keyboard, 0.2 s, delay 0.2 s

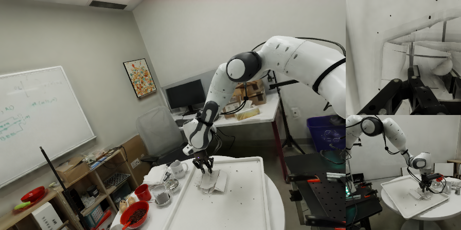R 1 598 912, 1 100 1, 90 -1 -44, 37. Camera 653, -8 21 98, 94 34 0

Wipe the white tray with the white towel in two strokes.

> d1 w3 x36
